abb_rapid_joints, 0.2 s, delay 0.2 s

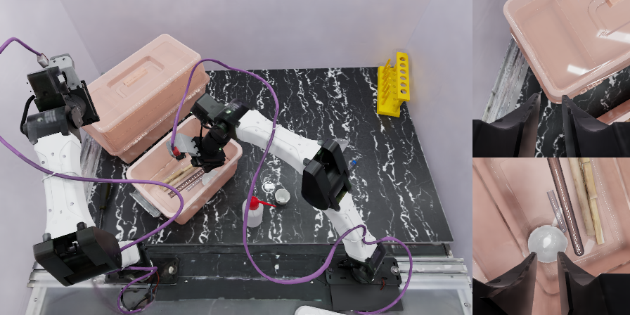R joints 52 130 123 -62 -30 -56, 266 133 133, -20 56 -80, 92 40 5, 22. L joints 20 74 83 -46 1 1, 335 422 303, 76 26 -59, 32 -95 -1, 26. Camera -176 11 941, 50 3 -86, 1 -100 -3
T_ROB_R: MoveAbsJ [52.0,129.5,123.3,-61.7,-30.3,-56.2], vmax, fine, tool0;
T_ROB_R: g_MoveTo 22.4;
T_ROB_L: MoveAbsJ [19.6,73.6,83.2,-45.8,0.7,0.6], vmax, fine, tool0;
T_ROB_L: g_MoveTo 25.6;

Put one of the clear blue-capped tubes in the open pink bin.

T_ROB_R: MoveAbsJ [50.6,125.2,125.1,-61.7,-29.0,-53.9], vmax, fine, tool0;
T_ROB_R: g_MoveTo 22.9;
T_ROB_L: MoveAbsJ [20.3,74.1,82.5,-44.9,0.7,-0.5], vmax, fine, tool0;
T_ROB_L: g_MoveTo 25.7;
